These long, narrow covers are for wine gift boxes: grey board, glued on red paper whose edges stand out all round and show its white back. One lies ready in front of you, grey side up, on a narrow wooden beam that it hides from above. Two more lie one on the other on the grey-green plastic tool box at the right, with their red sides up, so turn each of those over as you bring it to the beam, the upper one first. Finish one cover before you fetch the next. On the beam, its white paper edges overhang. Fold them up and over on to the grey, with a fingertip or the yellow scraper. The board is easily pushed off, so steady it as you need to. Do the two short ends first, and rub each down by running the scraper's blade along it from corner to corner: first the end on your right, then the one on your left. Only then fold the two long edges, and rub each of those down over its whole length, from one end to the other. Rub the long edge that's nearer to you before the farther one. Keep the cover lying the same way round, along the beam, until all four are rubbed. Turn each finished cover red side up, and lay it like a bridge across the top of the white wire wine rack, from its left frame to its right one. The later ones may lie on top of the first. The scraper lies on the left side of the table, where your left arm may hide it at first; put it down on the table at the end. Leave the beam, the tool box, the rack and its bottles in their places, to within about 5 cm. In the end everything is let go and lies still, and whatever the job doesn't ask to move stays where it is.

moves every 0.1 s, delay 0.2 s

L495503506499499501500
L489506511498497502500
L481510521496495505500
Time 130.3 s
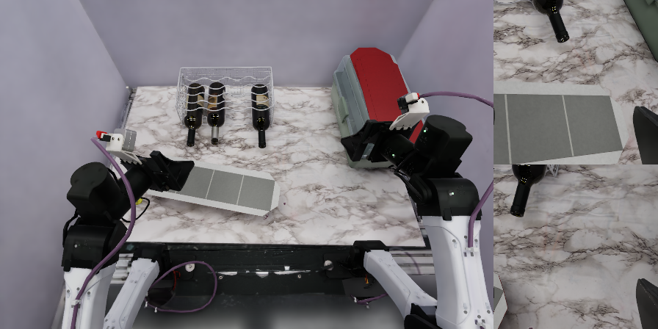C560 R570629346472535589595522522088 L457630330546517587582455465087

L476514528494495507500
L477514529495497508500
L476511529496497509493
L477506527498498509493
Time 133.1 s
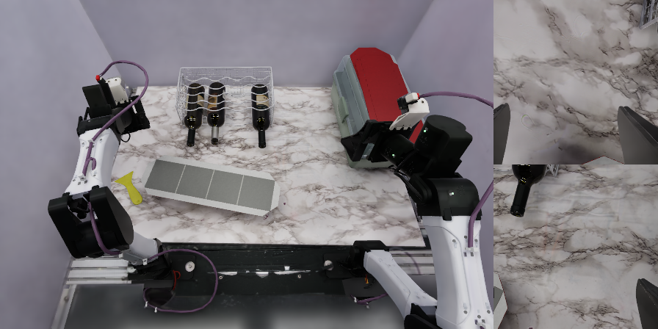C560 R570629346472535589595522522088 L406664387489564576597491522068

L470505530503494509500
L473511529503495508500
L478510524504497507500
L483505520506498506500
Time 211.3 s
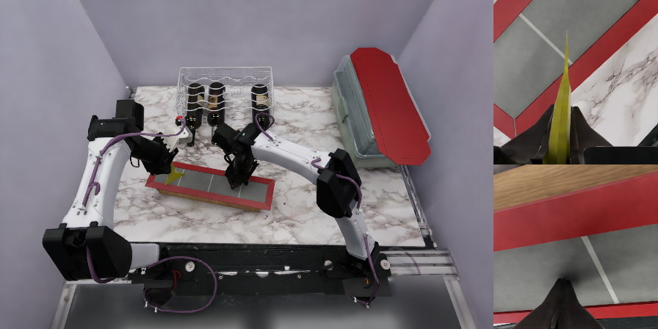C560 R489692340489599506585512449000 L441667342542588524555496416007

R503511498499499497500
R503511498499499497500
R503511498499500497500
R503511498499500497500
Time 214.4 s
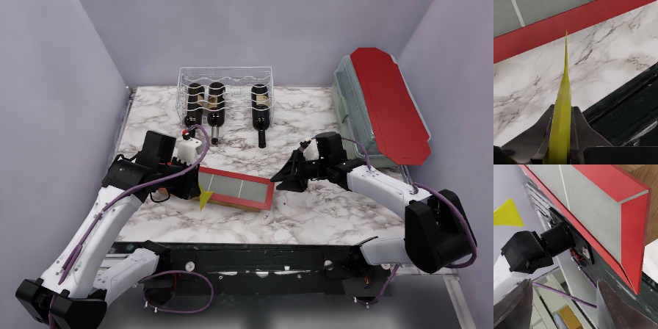C560 R522678338412544517541589480041 L468667324548580535583471452007

R514472493519487523500 L532506507502490499494
R515484494518488520500 L534506507503491499494
R514492493515490516500 L531504507504492499494
R511504495513491512505 L535502506504493498494
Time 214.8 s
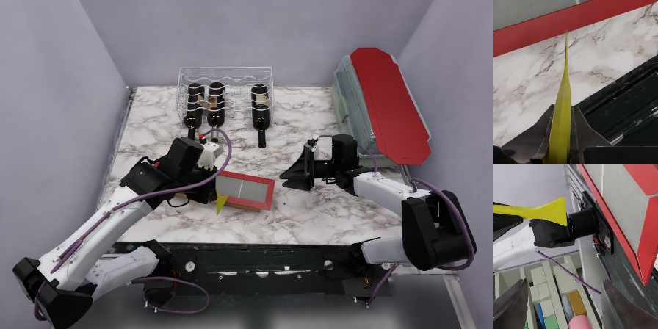C560 R527675338404524515523597492045 L479668322546581535585471456007

R506510496514490510505 L536500508504492497494
R505510497514491508500 L533497509505493497494
R503514497510492507500 L539494508505495496494
R500511498511493506500 L543491508506494495494
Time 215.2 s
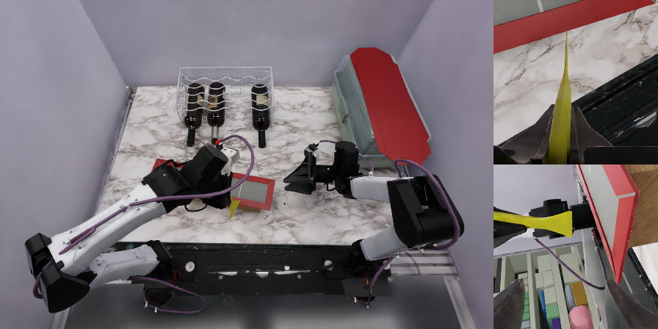C560 R529684338402518512518598492049 L489672318544583533586472457007

R499505500511493506500 L538491508506495495494
R499502499508494505500 L541493507506495495494
R499497499507494505500 L541493507506494495494
R500492498507495505500 L534492509506495495494
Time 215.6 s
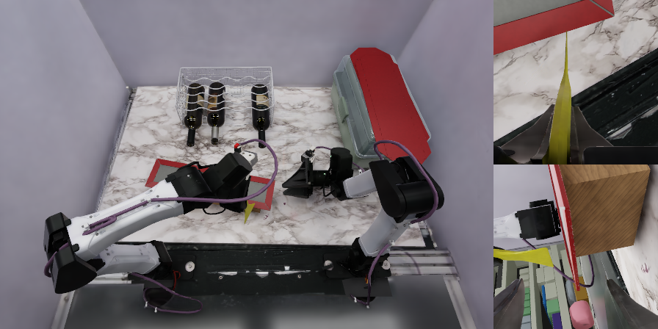C560 R529692338402518510517598492050 L499672317544583534586472457007

R497489499507494505500 L529492508505496495494
R494485500507493506500 L522492510505495495494
R487485500507491507500 L517491510505495495494
R481485502507489507500 L513492510505496496494
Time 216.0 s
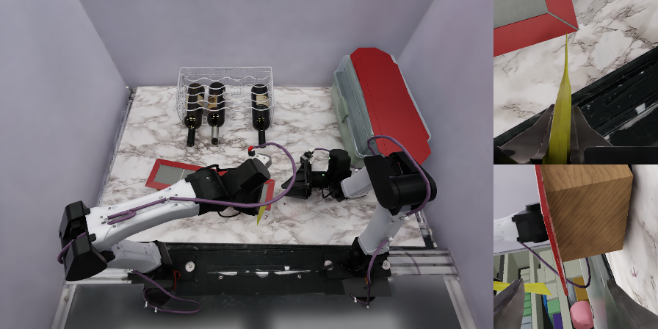C560 R529694339402517510516598491050 L507672316544583535586472458007

R477483504508487508500 L508493510505497496494
R477481506509488508500 L506493510505497496494
R483481505510490508500 L506493510505498496494
R487483503509491507500 L506493510505498496494
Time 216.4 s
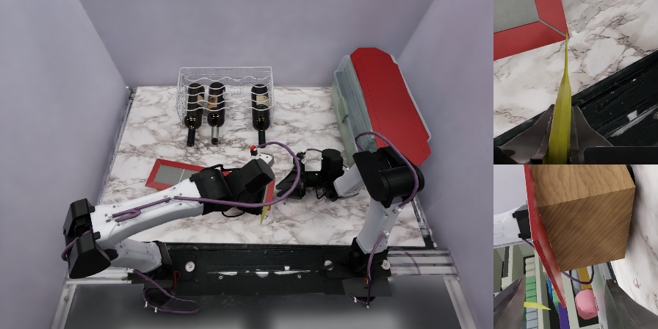C560 R522695339401515503514598490050 L509672316544582536587472459007

R490484503509491506500 L505494508504498497494
R490485503509491506500 L504496506503499498494
R490486502509492506500 L502497504
R492489500508492505500 L501498502
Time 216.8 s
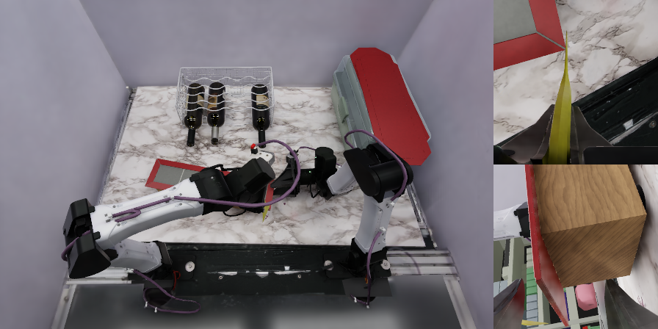C560 R519695341401513500513599491050 L510671318545580540587471460007

R493491499507492505500
R494490500508493505500
R496489500508493505500
R498486500508494505500
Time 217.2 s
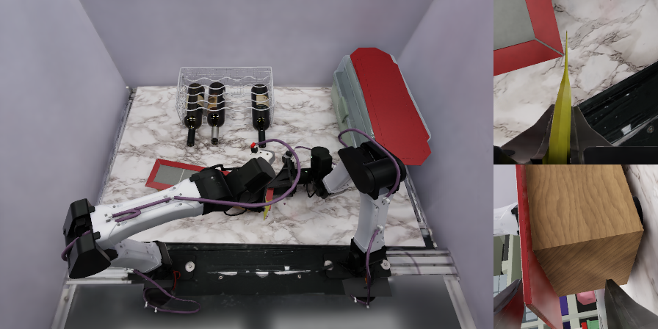C560 R517697341401512497513599491050 L511670318546579540587470460007

R498485500508494505500
R499485500508494505500
R498485500508494505500
R499484500508494505500
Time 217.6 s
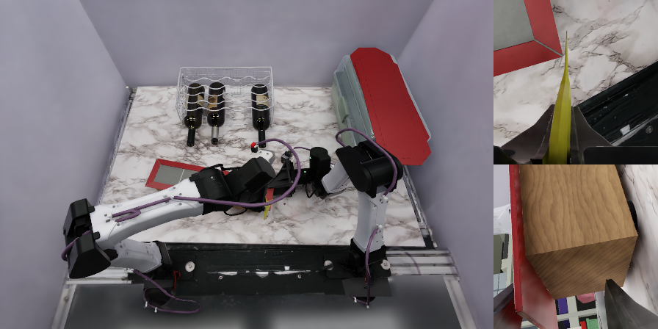C560 R516698340401512497512599491049 L511670318546579540587470460007

R499486500507495504500
R500489499505497503500
R500492499504498502500
R500494500503499501500
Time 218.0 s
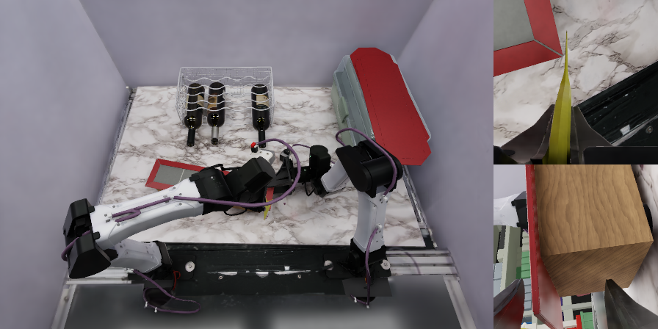C560 R516695340401509493510599495049 L511670318546579540587470460007

R499495501
R499496501
R499497502
hold
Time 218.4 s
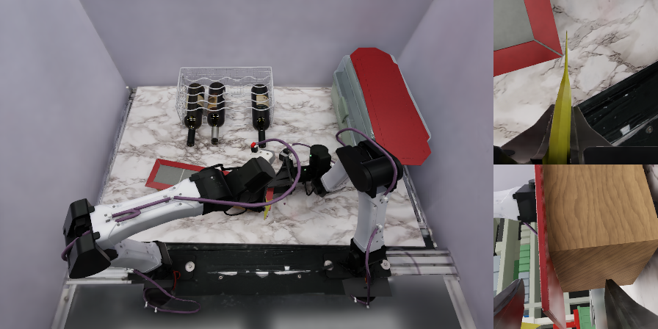C560 R516694340401508492508600498049 L511670318546579540587470460007

hold
R500502501
R500502500
hold
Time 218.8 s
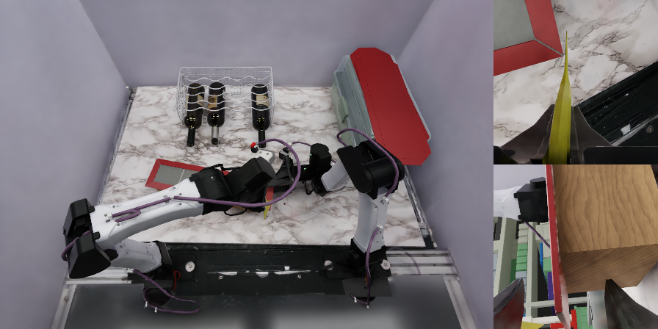C560 R516693340401508492508600499049 L511670318546579540587470460007

hold
hold
R500501501500501500460 L500503499
R500501501500501500460 L500506498
